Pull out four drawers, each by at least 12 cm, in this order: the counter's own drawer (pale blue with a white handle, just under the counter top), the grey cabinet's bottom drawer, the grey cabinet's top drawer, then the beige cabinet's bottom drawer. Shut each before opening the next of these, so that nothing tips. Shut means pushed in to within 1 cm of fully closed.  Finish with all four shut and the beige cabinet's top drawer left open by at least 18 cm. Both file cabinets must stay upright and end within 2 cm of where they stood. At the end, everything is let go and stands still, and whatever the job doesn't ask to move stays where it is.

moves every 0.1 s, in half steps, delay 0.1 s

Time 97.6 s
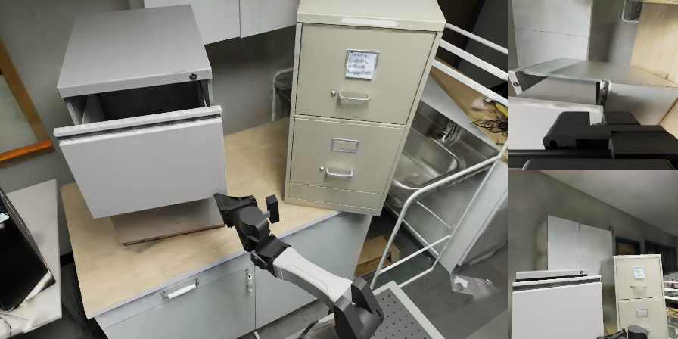C544 R472700436467499594509600504000

R486472584509504508500
R484472588509502508500
R487472577509502508500
R486472575508502509500
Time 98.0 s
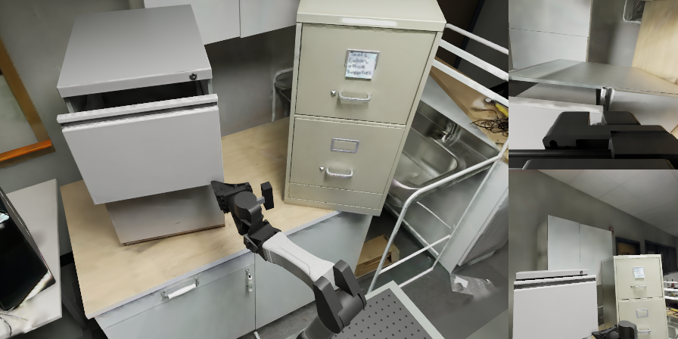C544 R469700448468499595509600504000

R486472568507502508500
R488474563507502508500
R490474554507500508500
R493474543507500508500
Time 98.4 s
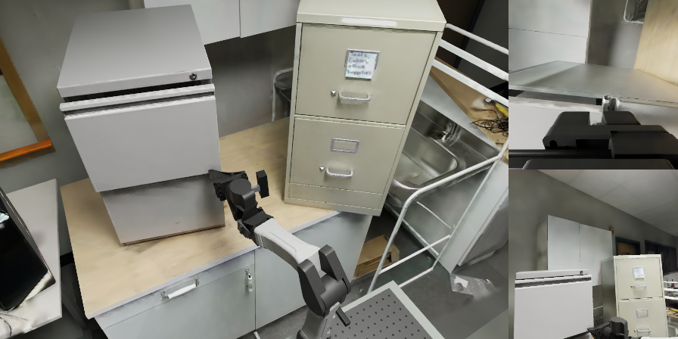C544 R466700461470499595509600504000

R493474536507500508500
R496474525507500508500
R498474520507500508500
R498474517507500508500
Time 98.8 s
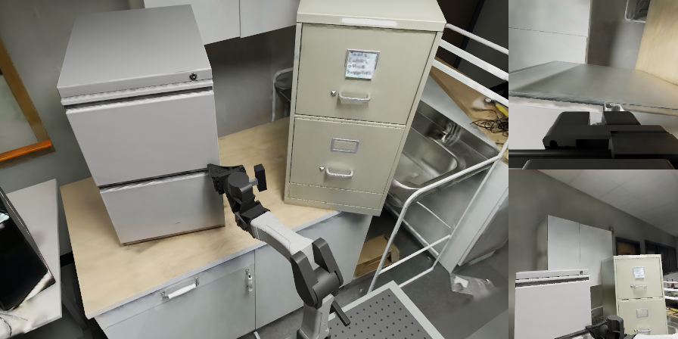C544 R465700466469499595509600504000

R497474518507500508500
R497474518507500508500
R497474518507500508500
R496474516507500508500
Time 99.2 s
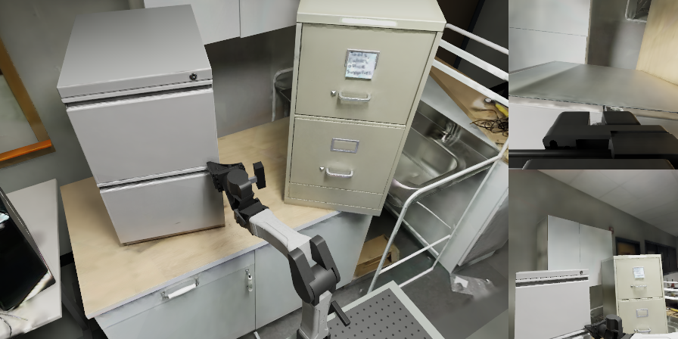C544 R464700468469499595509600504000

R496476514507500508500
R498474513508500509500
R498474513508500509500
R498474513508500509500
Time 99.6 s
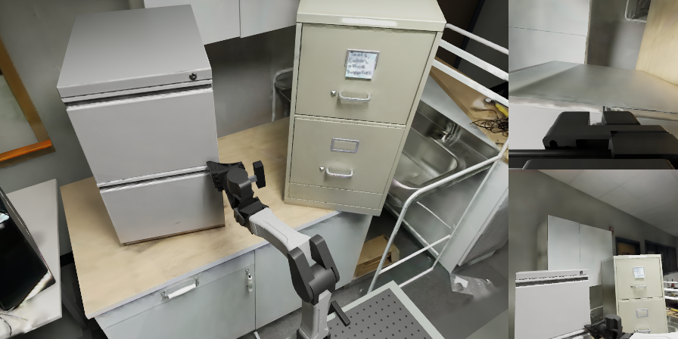C544 R464700468469499595509599504000

R498474513508500509500
R498474513508500509500
R498474513508500509500
R498474513508500509500
R498476513508500509500
R505476497508502509540
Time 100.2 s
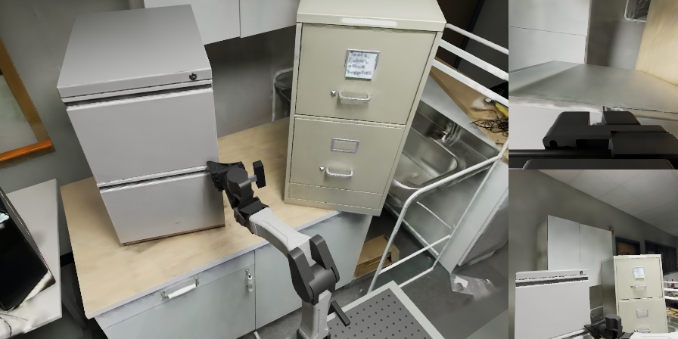C544 R464700468469500595510599503000

R514476480508502509540
R534486459507504508540
R552510438500504504536
R554504438500506504517
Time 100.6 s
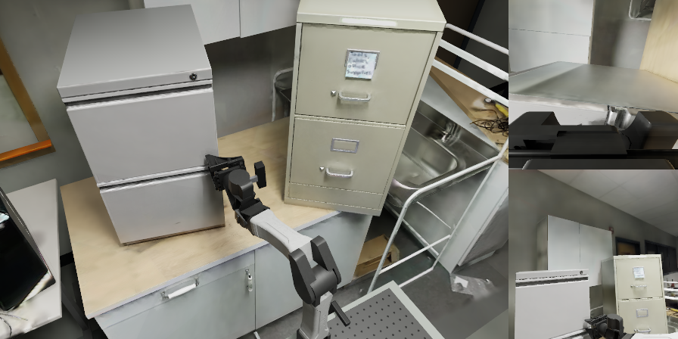C544 R466701465469498595509600505056

R569486451505508509509
R582484466506512510500
R596502474505514509500
R597514483502514508500
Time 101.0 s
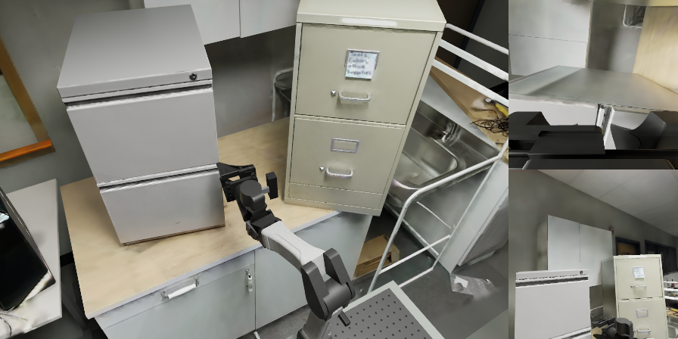C544 R476702460473497596508600505064

R591518489502514508500
R585516490503512510500
R555504487503506510500
R555500487505504509500
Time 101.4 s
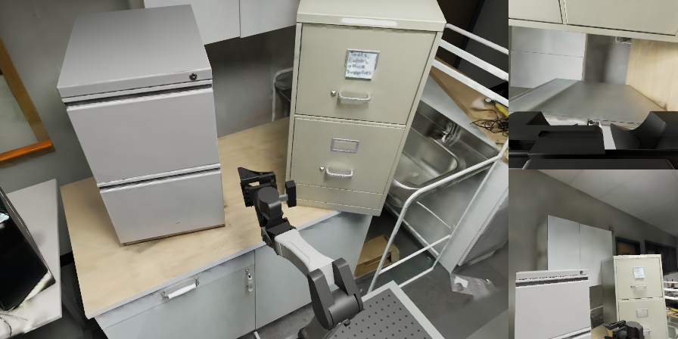C544 R491708460482499598508600502064

R562500487506506510500
R576510488505508509500
R558506489505506509500
R554506489505506509500
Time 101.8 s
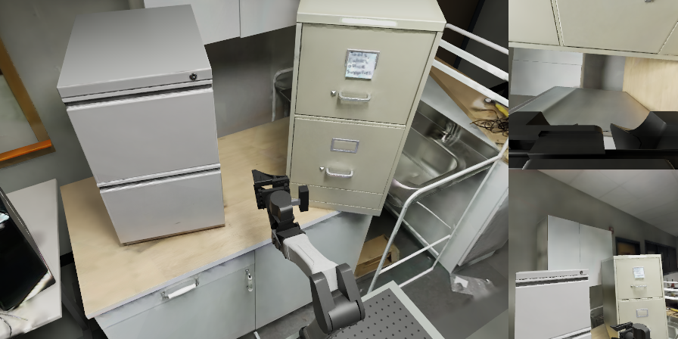C544 R503712461488500599507600501064

R557506487505504509500
R571512487505506509500
R557504487506506506500
R553504488506506506500
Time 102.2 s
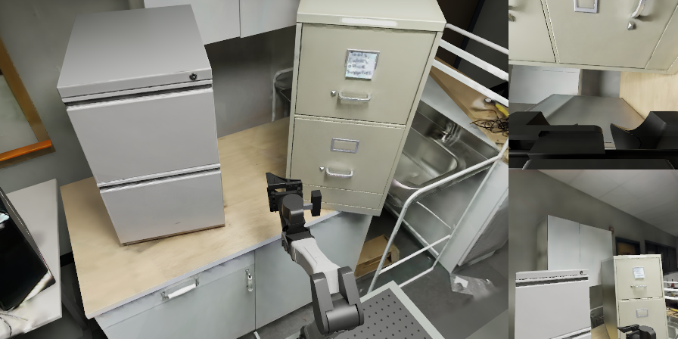C544 R514716462494501600506600500064

R553504488507504508500
R567512489507506508500
R554508489506506506500
R549508488506504506500
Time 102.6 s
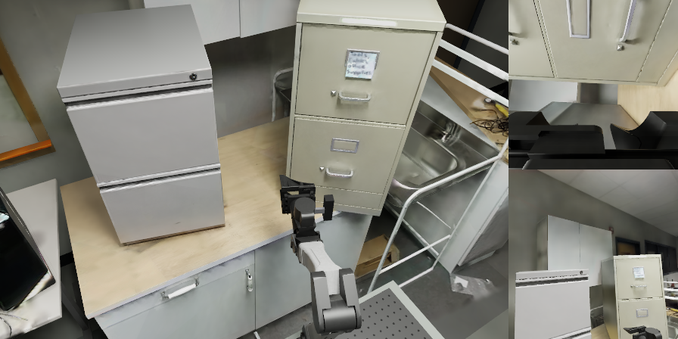C544 R525719463499501600505600499064

R550510490506504506500
R565522492504506507500
R553520495501506506500
R547526498501504506500
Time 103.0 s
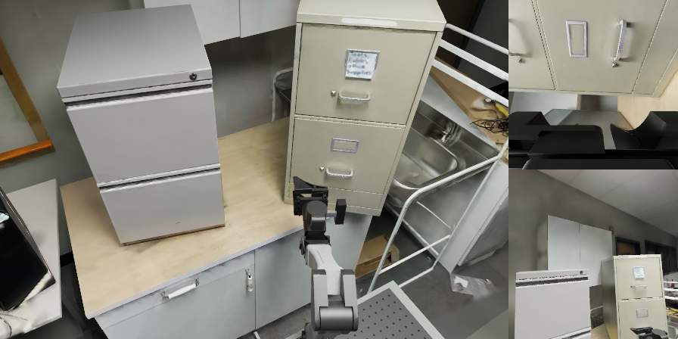C544 R536721463505499600504600500064

R549528497501504506500
R563536498501506506500
R551530496500506504500
R546526496500506504500
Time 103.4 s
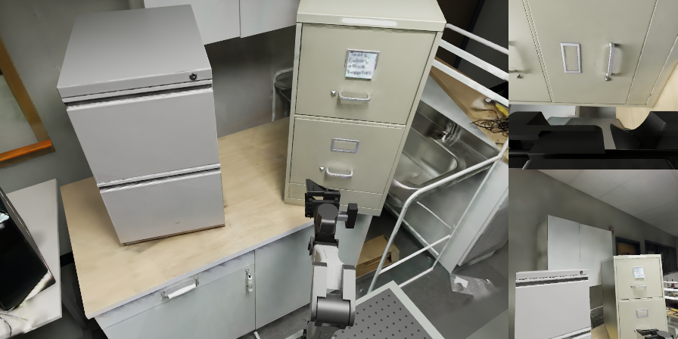C544 R548727464512501599502600499064

R549522497503504505500
R563528501503506505500
R550526499500506504500
R545524506500504504500
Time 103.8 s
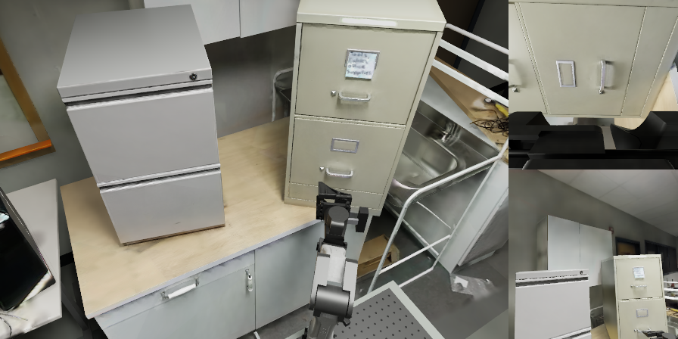C544 R557731465516502599502600498064

R544514516505504504500
R554514524505504504500
R548504519505504504500
R534486522508502502500
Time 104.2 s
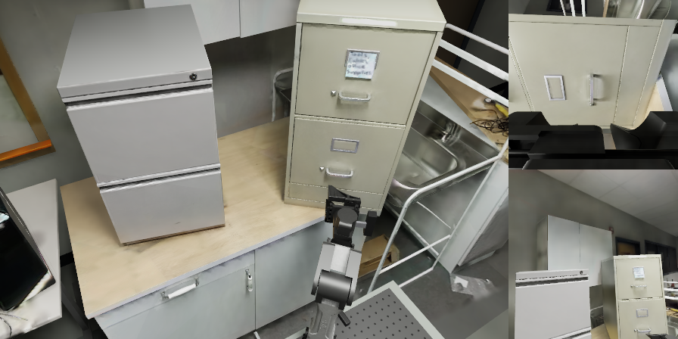C544 R566738468519505598500600495064

R518476527510498501500
R516478532510498501500
R515486526507500500500
R514490520
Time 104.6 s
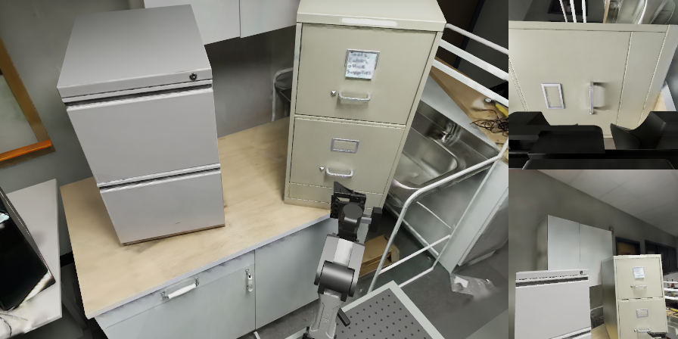C544 R571737472520504598500600496064

R511490515
R511488515
R510488513
R510488513
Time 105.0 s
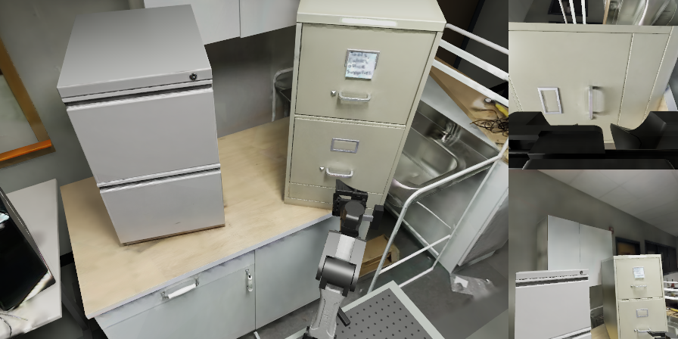C544 R573738475520504598500600496064

R510490513
R505488509
R502490503
R500488500
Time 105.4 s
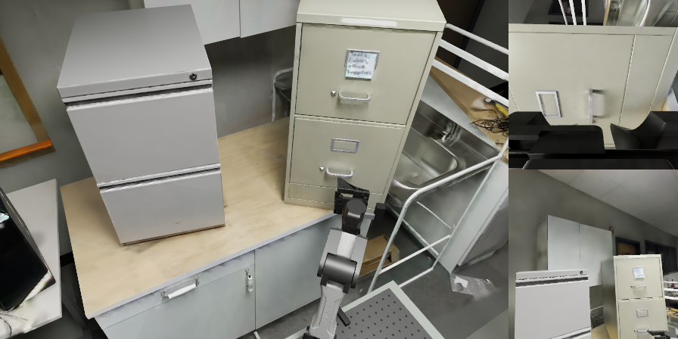C544 R574738477521503598500600497064

R497488499
R500488500
R500488500
R500490500
R500490500
R500494500
hold
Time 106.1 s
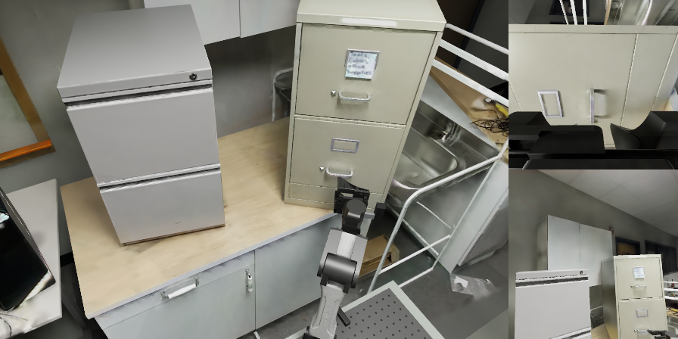C544 R574737477520502598500600498064

hold
hold
hold
R501494506
R503488512498500501500
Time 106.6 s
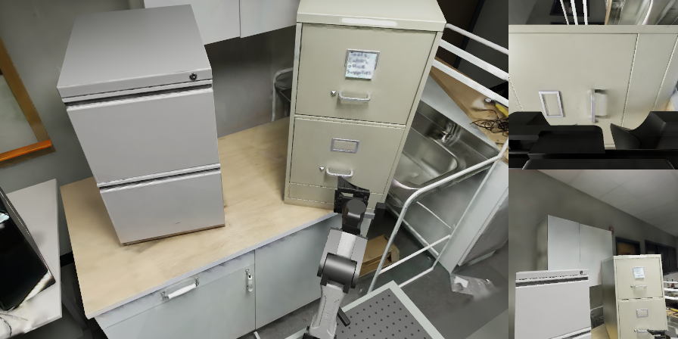C544 R574736477520501598499600499064

R505492529
R508506542
R508522549491500505500
R509536548487500505500
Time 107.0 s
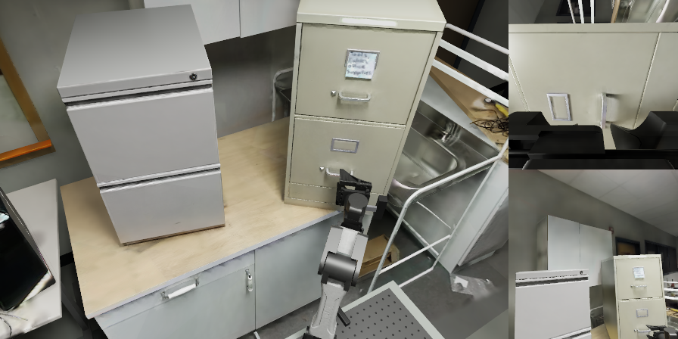C544 R576731482520496598501600503064

R504536542487500505500
R499530535489500504500
R495526528490500503500
R497524523490502503500
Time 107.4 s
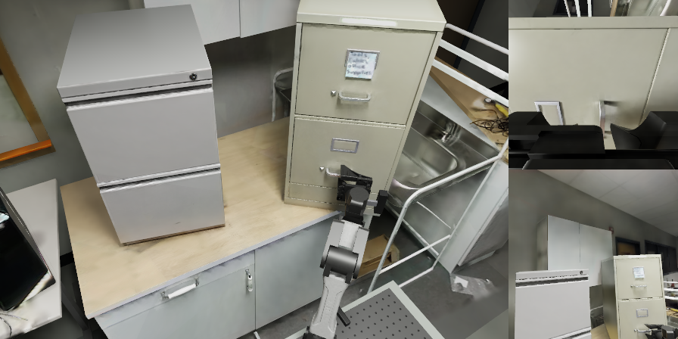C544 R578732489520498598500600502064

R497524515490502503500
R496526509490502503500
R496528505490502503460
R496528505492502502460
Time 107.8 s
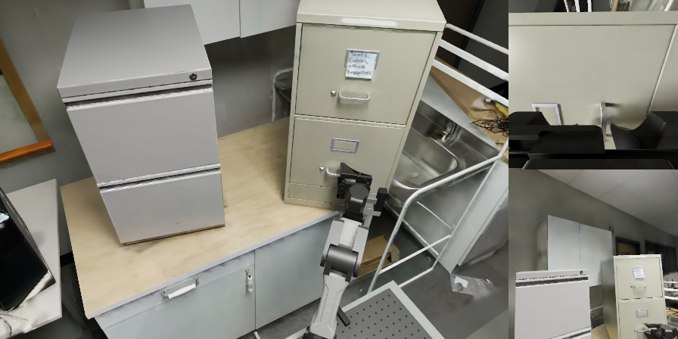C544 R578732490520498598500600502051

R494528506492502502460
R493516504495500503471
R494494501502500499493
R494494501502500499494
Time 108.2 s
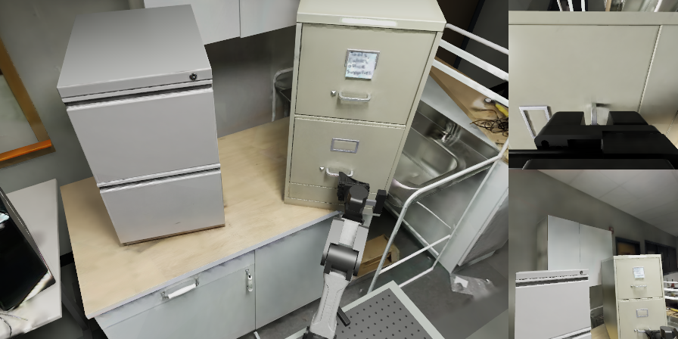C544 R578736490520503598498600497007

R494494501502500499494
R494494501502500499494
R496494500
R496494500
R492494491
R491496480
R486496455
R482496434
R477498409
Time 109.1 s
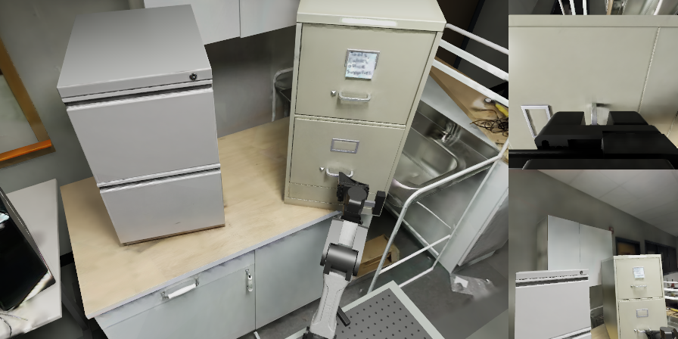C544 R578736489523501597499600499007

R471498399498494501494
R471498415498492501494
R470498413498490501494
R469498411498488501494
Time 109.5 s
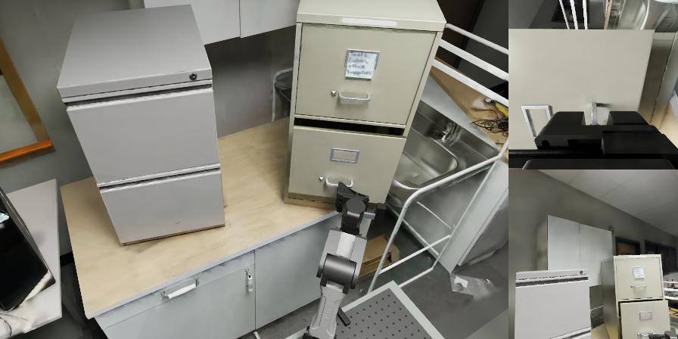C544 R576736475525502597499600498007

R472498419501488502494
R470498420501488502494
R472496428501488502494
R471498431501488502494
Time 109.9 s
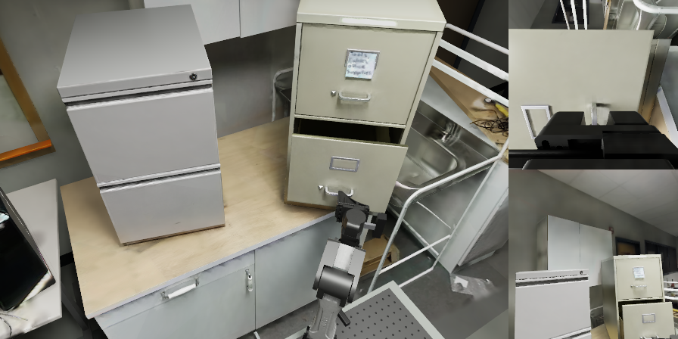C544 R574736466526502597499600498007

R474498439501488502494
R476496447501488502494
R477496456501488502494
R478498457501488502494
